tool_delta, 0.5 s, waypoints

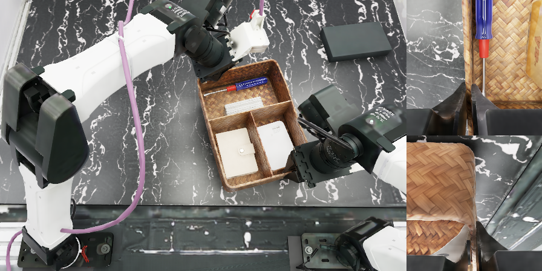R 177 612 154, -5 100 5, 26 6 -96, 4. L 27 596 382, 51 84 19, 25 7 -97, 4. Camera 700, -1 93 36, 100 1 0

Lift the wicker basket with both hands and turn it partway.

R501504525494501505496 L491495536495504503496
